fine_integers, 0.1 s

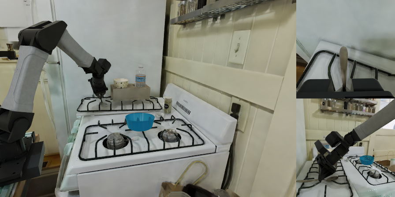R 332 371 71, 8 75 -66, 99 3 16, 6. Camera 175 -539 367, 44 84 -31, 89 -45 4
33152,37073,7122,-16692,-18497,-9190,594

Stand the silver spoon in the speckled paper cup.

33796,38750,10534,-16068,-16804,-11211,0
